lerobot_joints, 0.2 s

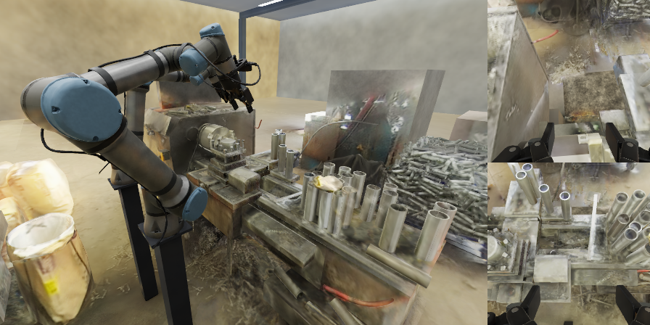R joints -73 -54 -110 -79 84 15, 370 -334 1352, 49 2 -87, 1 -100 -1, 88. L joints -79 -103 -80 -55 83 14, 734 256 1305, 56 -3 -83, -8 -100 -2, 64. Camera -240 -1058 1496, 60 71 -37, 76 -64 0
{"right_j1.pos": -72.5, "right_j2.pos": -53.7, "right_j3.pos": -110.2, "right_j4.pos": -78.6, "right_j5.pos": 83.8, "right_j6.pos": 15.1, "right_grip.pos": 100, "left_j1.pos": -78.6, "left_j2.pos": -103.2, "left_j3.pos": -80.3, "left_j4.pos": -54.7, "left_j5.pos": 83.0, "left_j6.pos": 13.7, "left_grip.pos": 73}

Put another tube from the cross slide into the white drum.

{"right_j1.pos": -72.5, "right_j2.pos": -53.7, "right_j3.pos": -110.2, "right_j4.pos": -78.6, "right_j5.pos": 83.8, "right_j6.pos": 15.1, "right_grip.pos": 100, "left_j1.pos": -88.0, "left_j2.pos": -111.6, "left_j3.pos": -76.6, "left_j4.pos": -47.6, "left_j5.pos": 83.4, "left_j6.pos": 11.8, "left_grip.pos": 74}
